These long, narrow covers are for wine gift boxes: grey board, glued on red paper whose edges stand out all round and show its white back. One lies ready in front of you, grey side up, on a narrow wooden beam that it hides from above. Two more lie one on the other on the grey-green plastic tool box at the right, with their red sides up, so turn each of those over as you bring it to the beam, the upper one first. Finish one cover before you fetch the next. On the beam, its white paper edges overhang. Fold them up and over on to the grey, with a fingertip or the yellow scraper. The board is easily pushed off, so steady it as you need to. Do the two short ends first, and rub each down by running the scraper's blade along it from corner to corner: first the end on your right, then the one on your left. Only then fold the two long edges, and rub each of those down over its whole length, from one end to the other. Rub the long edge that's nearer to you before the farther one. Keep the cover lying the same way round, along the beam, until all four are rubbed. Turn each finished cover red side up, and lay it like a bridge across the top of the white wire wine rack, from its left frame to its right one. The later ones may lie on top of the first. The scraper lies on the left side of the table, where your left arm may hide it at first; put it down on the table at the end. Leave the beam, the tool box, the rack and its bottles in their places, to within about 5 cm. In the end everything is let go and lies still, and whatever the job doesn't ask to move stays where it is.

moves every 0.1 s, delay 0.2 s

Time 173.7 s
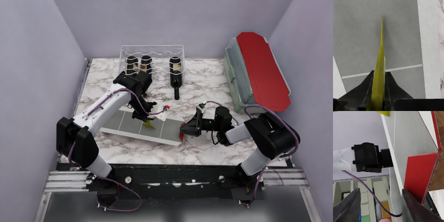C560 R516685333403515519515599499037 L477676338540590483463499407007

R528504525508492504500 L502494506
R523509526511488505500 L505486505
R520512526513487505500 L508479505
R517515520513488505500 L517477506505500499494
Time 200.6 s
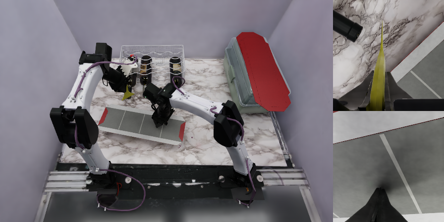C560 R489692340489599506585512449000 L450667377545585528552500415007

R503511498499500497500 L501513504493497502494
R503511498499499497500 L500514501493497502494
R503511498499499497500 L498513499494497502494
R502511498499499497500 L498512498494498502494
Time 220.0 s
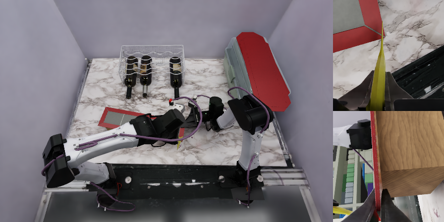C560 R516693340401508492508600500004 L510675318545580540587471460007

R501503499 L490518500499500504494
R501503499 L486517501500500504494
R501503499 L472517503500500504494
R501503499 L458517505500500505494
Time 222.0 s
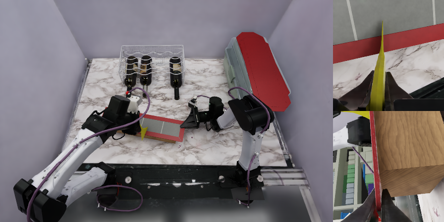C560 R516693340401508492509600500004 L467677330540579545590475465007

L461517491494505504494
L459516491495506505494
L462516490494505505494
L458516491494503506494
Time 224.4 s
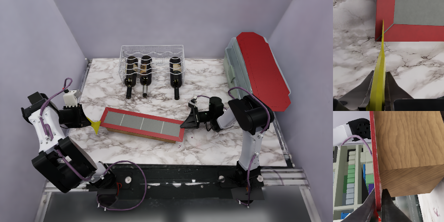C560 R516693340401508492509600499004 L408677338534579551594468486007

L490499499499501502494
L494489501501501499494
L498481501
L507476499501502497494
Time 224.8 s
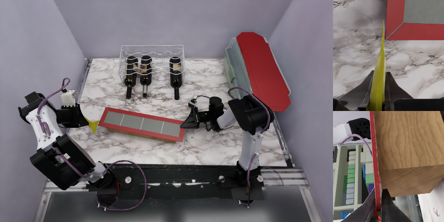C560 R516693340401508492509600499004 L405676339532580551595471486007

L526480498499505496494
L541485499497507495494
L545489499497507495494
L548491499497507496494
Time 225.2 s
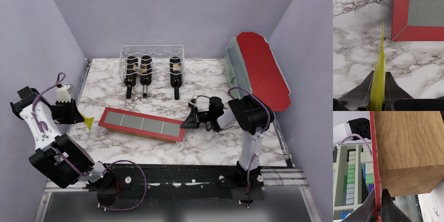C560 R516693340401508492509600499004 L406670340533580551594473481007

L547494498497505496494
L550498498496506496494
L553502499496506496494
L551505499495505497494
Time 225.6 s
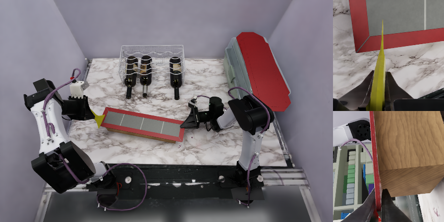C560 R516693340401508492509600499004 L420667342539580546591473470007

L549506500495504497494
L547506501495504498494
L546506502496504498494
L546506502496504498494
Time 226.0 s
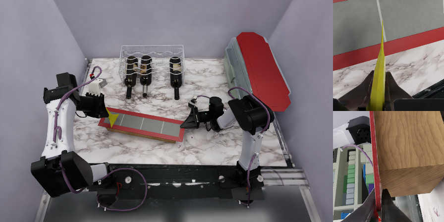C560 R516693340401508492509600499004 L436667344544580540587471460007

L546506502496504498494
L546506503496504498494
L545507505496504499494
L545507507496504499494
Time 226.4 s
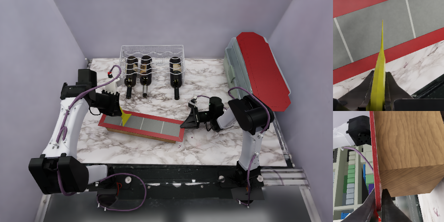C560 R516693340401508492509600499004 L451666344548581534583471452007

L545504509496504499494
L545500511498504499494
L546498512499504499494
L546499511499505499494
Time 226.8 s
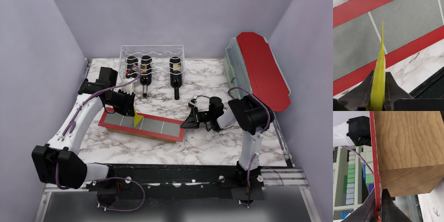C560 R516693340401508492509600499004 L465668345551583525578469445007

L546500510498505499494
L547500510498505499494
L547501510498505499494
L547500509498506499494
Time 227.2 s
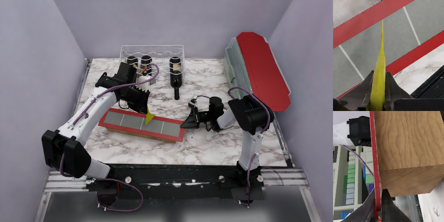C560 R516693340401508492509600499004 L480668348552583519572469438007

L547500508498506499494
L547500508498506499494
L546501506498506499494
L543503503497506499494
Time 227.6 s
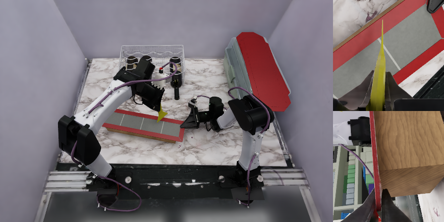C560 R516693340401508492509600499004 L495668351554583514566468432007

L538505500497504500494
L531506497496503500494
L525506496496502501494
L520505496496501501494
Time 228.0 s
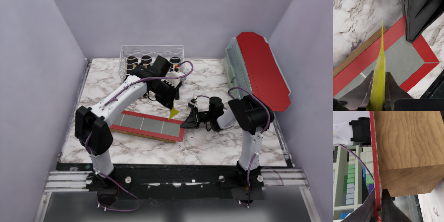C560 R516693340401508492509600499004 L508669353556582509560468427007

L513504496497500501494
L510505495497499501494
L508506494497498501494
L510506495497498501494
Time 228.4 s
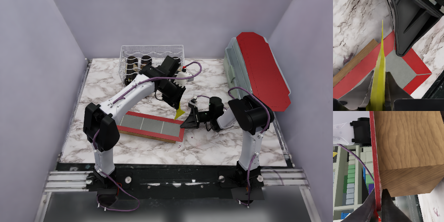C560 R516693340401508492509600499004 L513669353556583508558468425007

L511507495497498500494
L512507496
L512506497
L511505498
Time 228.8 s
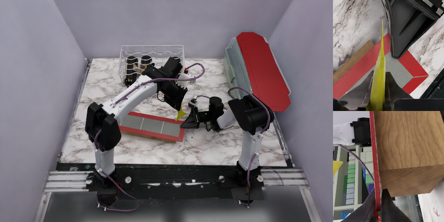C560 R516693340401508492509600499004 L515671352555583506558467426007

L508505499
L506503500
L505502500
L505502500
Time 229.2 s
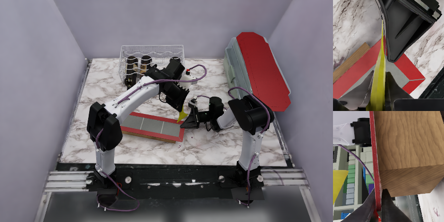C560 R516693340401508492509600499004 L516672351555583506559467426007

L504502500
L504502500
L503503499
L501503499
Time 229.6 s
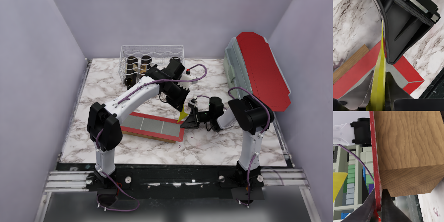C560 R516693340401508492509600499004 L517671352556583507559466427007

L500502499
L499502499
L499502499
L499502499
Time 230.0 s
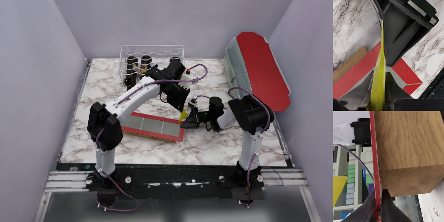C560 R516693340401508492509600499004 L518672352556583507559466427007

L499502499
L499502499
L499502499
L499502499
L499502499
L499502499
L500507500499501501494
L500512501
L499517501
L500521501
L498527501498500503494
L497532501497500505494
L496534501497500507494
L494537502497500508494
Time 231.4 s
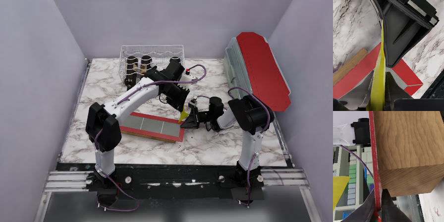C560 R516693340401509492509600498004 L518672352557582508559466427007

L490536503497500509494
L486536504497500510494
L472536507497495510494
L457536510497491510494
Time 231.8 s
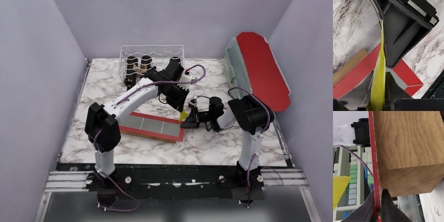C560 R516693340401509492509600497004 L517672352558581507559465427007

L456535509497491511494
L446533511497487513494
L447516512499485509494
L449514509500486511494
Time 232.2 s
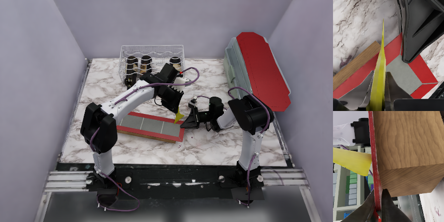C560 R516693340401508492509600498004 L511678353557582508563463432007

L438514511500483512494
L436514511500483513494
L441514507500485513494
L436514508499484514494
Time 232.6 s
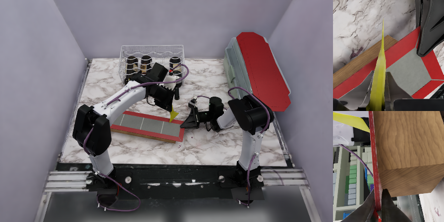C560 R516693340401508492509600498004 L502678356557581516571462440007

L435514507499483513494
L440514505499485513494
L436514505499484514494
L434514504498484514494
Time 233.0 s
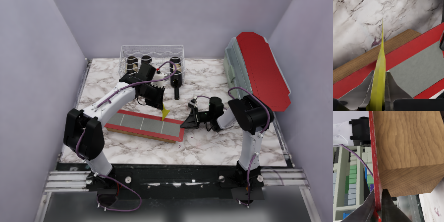C560 R516693340401508492509600498004 L490678358553581523579462451007

L441514502498486513494
L436514502498489513494
L435513502498494513494
L443513500497497513494
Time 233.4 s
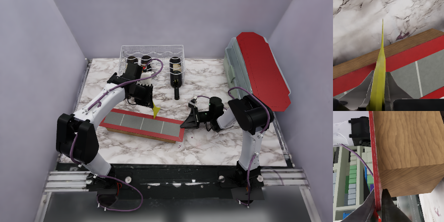C560 R516693340401508492509600498004 L479678361549582530585463461007

L440513499497499513494
L438513498497501513494
L443513497497502513494
L438513498496501514494
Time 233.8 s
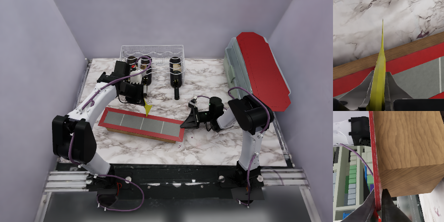C560 R516693340401508492509600498004 L469678364549581532586463464007

L438513498496503514494
L445513497496503514494
L442513498496502513494
L441513498496503512494
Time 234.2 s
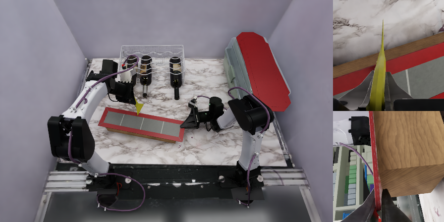C560 R516693340401508492509600498004 L456677366547582533587464465007

L446513498496503512494
L442513499495503512494
L442512499496503512494
L447513498496503512494
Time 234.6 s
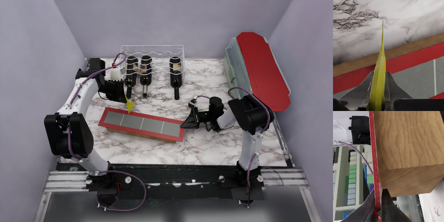C560 R516693340401508492509600498004 L446677368547582533587464465007

L442513499496503512494
L440512500496504512494
L445513499496503512494
L442512499496503511494
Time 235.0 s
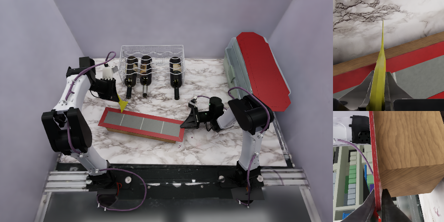C560 R516693340401508492509600498004 L436677370547582532587464465007

L440512499497504512494
L445512499497504512494
L450512498497504511494
L457512496497504512494
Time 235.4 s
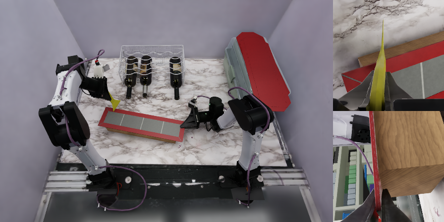C560 R516693340401508492509600498004 L425678373547582532587463466007

L460512497497504511494
L462512497497503511494
L466511497497503510494
L470510497498503510494
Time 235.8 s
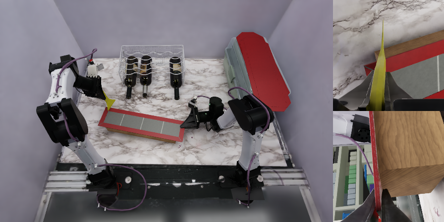C560 R516693340401508492509600498004 L420677373547582531586464465007

L476499497499503507494
L481487498500502505494
L480482497500501505494
L483478495500501504494
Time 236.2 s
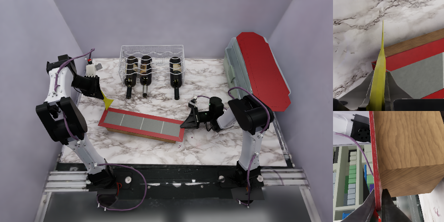C560 R516693340401508492509600498004 L417677374546583531587466464007

L482470487502501506494
L476465482503501508494
L464461474506501512494
L454453468510501516494
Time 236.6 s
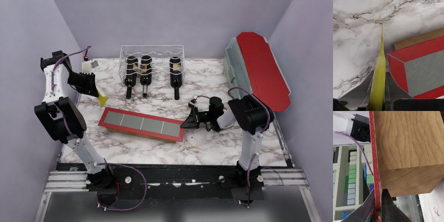C560 R516693340401508492509600498004 L411673374541585532588471463007

L458453469511502516494
L467455473511503515494
L479463479508504512494
L485471483506503510494
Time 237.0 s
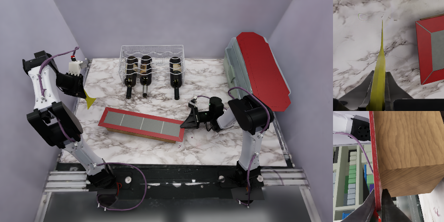C560 R516693340401508492509600498004 L398665368530587539592485463007

L487475485505502508494
L488476486505501507494
L490475487505501506494
L491475487505501506494
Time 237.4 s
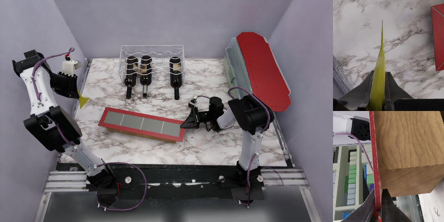C560 R516693340401508492509600499004 L394663366526588541592492461007

L492476487505501506494
L492475487505501506494
L493475488505501505494
L496477489504501504494
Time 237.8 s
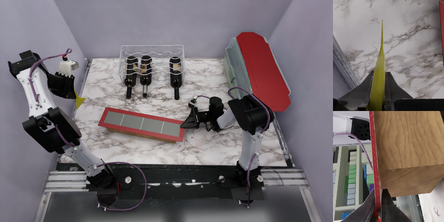C560 R516693340401508492509600499004 L392662364523588542592495460007

L497479491503501503494
L499480491503501503494
L499480492503500503494
L499481491503500503494
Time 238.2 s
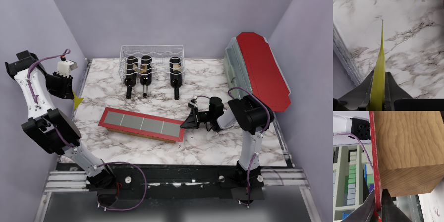C560 R516693340401508492509600499004 L391661364522587543591497460007

L499481491503500503494
L500482492503500502494
L500486494503500502494
L501493497
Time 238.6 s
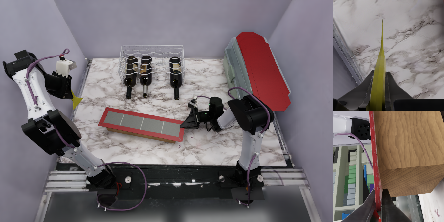C560 R516693340401508492509600499004 L390658362521587545592499460007

hold
L500505501
L500505502
L500505502
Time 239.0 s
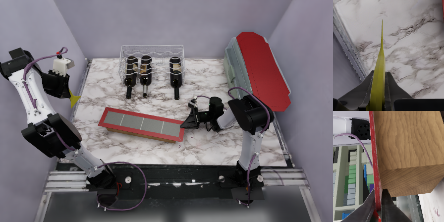C560 R516693340401508492509600499004 L391655361519586546591501460007

L500505502
L500505502
L500504502
L500504502
L500504502
L500504502
R500495500500500502496 L500504502
R500489500501500503496 L500503501
R500473500501500506496 L500502501
R500457500502499509496
R500447502503499510496
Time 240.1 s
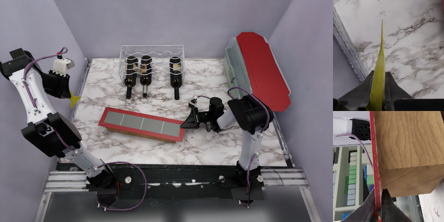C560 R516693340401508494508600498004 L390655362520587546591501460007

R499439503506498510496
R499446502508497509497
R500453501510497508497
R500463499511496507497
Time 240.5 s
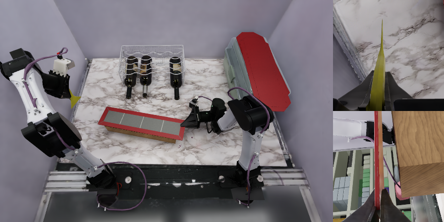C560 R516686340400504496504599490003 L390656362520587546591500460007

R501467498513495507497
R501467496515494507497
R501468496516494507497
R501470496517494506497
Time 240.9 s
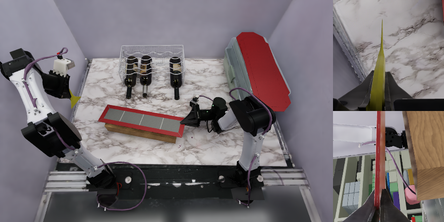C560 R516685342400503498503599486003 L390656362520587546591500460007

R501473496516495506497
R501480498514496505497
R500489500510498503497
R500497502505500501497
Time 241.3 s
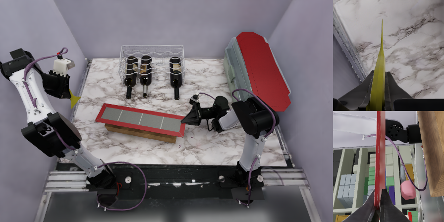C560 R516678340400499493499600496003 L390656362520587546591500460007

R499500503
R499501503
R499501504
R499501504
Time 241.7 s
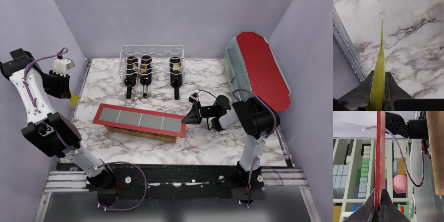C560 R516677340400498491498600500003 L390656362520587546591500460007

R499500503
R499500503
R499500503
R500501502
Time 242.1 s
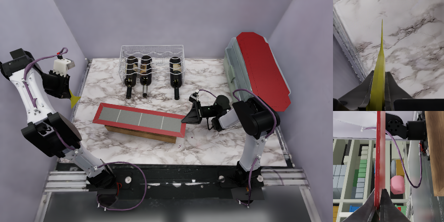C560 R516677340400498492498600502003 L390656362520587546591500460007

hold
hold
hold
hold
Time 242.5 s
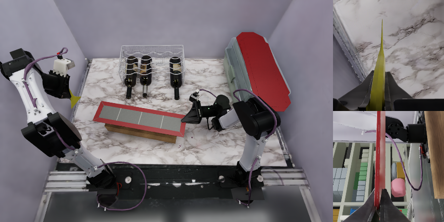C560 R516677340400499493499600500003 L390656362520587546591500460007

hold
R502495503503501500497
R504490506506503499497
R508479513513507498497
R512469519519510497497
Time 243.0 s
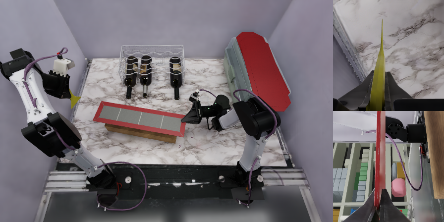C560 R516676341400499493499600501003 L390656362520587546591500460007

R515465526522513497497
R516469528522514496497
R515475527520514495497
R515479526518514494497
